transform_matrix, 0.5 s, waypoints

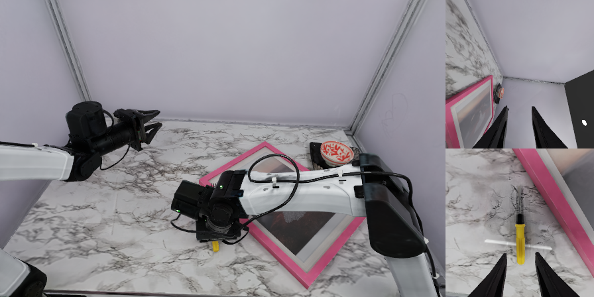R 185 22 53, 34 5 -94, 13 -99 -1, 42. L 405 199 247, 77 -63 -6, 12 4 99, 37. Camera -167 24 640, 76 -2 -65, 1 -100 4
right matrix: 0.931 0.132 0.342 0.185 0.120 -0.991 0.054 0.022 0.346 -0.010 -0.938 0.053; gripper: 0.042
left matrix: 0.623 0.115 0.774 0.405 0.775 0.044 -0.631 0.199 -0.106 0.992 -0.062 0.247; gripper: 0.037

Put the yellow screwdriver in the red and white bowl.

right matrix: 0.931 0.148 0.332 0.193 0.144 -0.989 0.039 0.025 0.334 0.011 -0.942 0.018
left gripper: 0.038
